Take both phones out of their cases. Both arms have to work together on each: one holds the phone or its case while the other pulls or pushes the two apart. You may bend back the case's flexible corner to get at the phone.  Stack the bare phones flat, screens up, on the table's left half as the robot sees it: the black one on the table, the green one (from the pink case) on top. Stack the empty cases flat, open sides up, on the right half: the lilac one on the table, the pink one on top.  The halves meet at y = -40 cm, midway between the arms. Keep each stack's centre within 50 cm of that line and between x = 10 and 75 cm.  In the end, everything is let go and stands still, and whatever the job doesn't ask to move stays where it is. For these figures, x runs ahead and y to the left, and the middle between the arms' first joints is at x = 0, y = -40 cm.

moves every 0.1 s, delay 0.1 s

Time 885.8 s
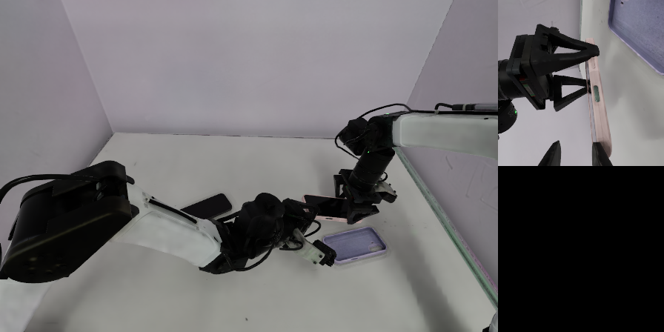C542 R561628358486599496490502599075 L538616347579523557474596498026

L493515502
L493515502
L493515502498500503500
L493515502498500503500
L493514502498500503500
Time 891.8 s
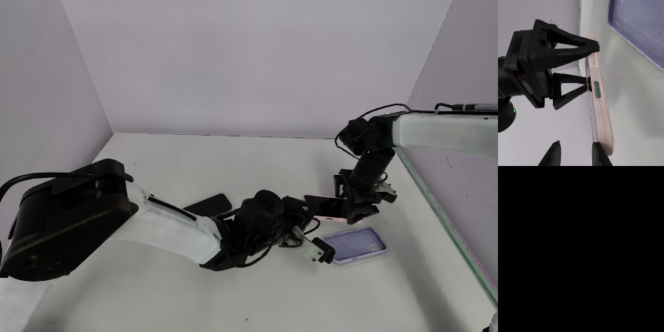C542 R561628358486599496490502599075 L538616348579523557473596498026

L494516499
L493516499
L493515499
R498500500 L493515499
L493515499
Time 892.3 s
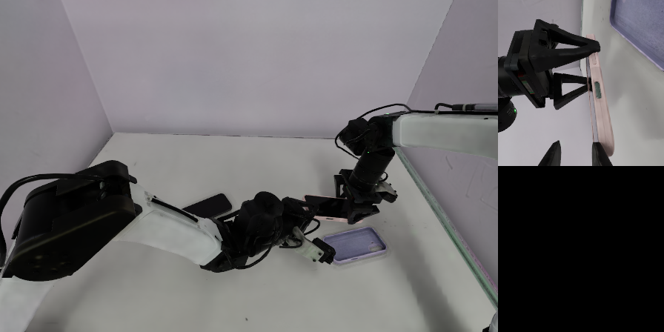C542 R562628358486599496490502599075 L538616348579522557474597499026

L493515498
L493515499
L495513499499500503500
L497510500
L499505499
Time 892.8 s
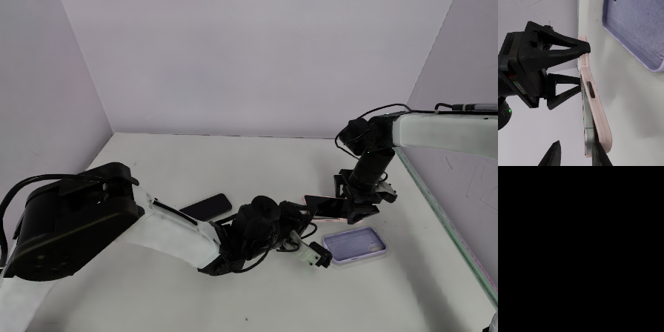C542 R561628358486599496490502599075 L537619347579523556473596498026

L500502499
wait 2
R496500499
R493500498500498500490
R490500496500501500490
R487500495499504500490
R483500493498505500490 L499501500500500500504
R480500491498505500490
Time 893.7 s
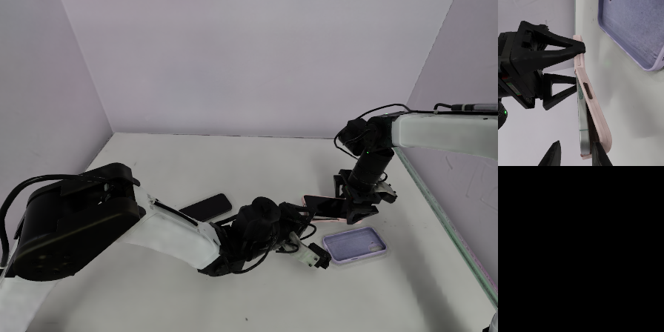C542 R561628357486599496492503600075 L537620347579524557472596498027

R480500491499502501490 L500500500500500500505
R482500491499500501490
R487500494
R489500495500498501490 L501499500500500499495
R491500495500496501490 L500500500500500499495
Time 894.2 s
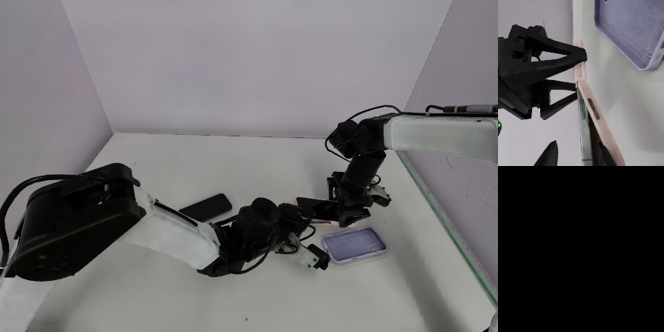C542 R556628355486599496494504600075 L536621347579525557471596497031

R494500497500496501490 L500501500500500499483
R498500499500497501490 L500501500500500499487
R500500500500497501490 L501499500500500498491
R501500501 L502495500
L501495501
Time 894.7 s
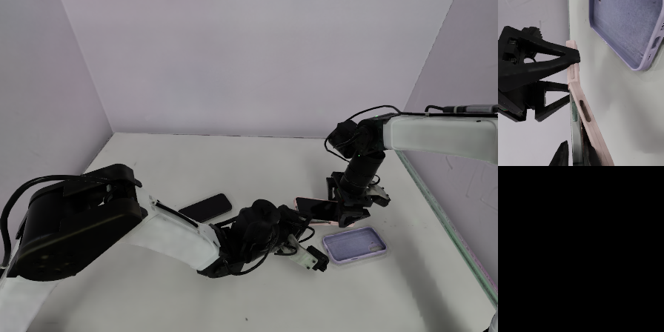C542 R556628355486599496493504600075 L536623347578526556470595497014

L501495501
R499500500500497500490 L501495501
L502495500
L501496500
L501496500
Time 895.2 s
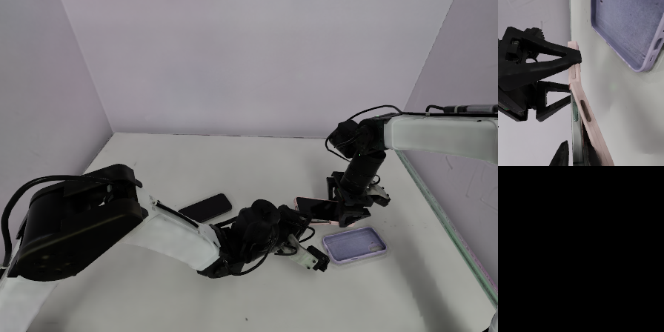C542 R556628355486599495492504600075 L536622347579526556471596497014

L501497500
L501497500
L500497501
L500497501
L500497500
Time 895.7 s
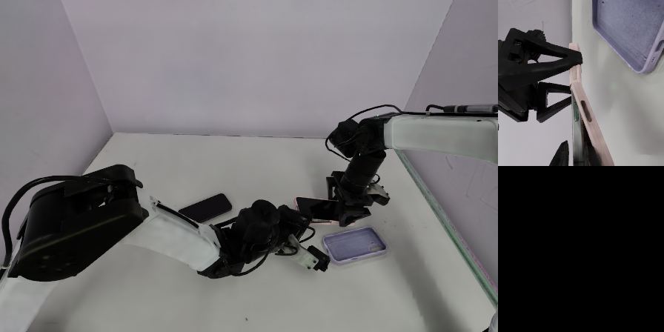C542 R556628356486599496491503600075 L536622347579525556472596497014

L500497500
L500498500
L500498500
L500498500
L500498500
L500498500
hold
L500498500501500500486
L500498501501500500486
L501497501501500500492
L501499501502500501492
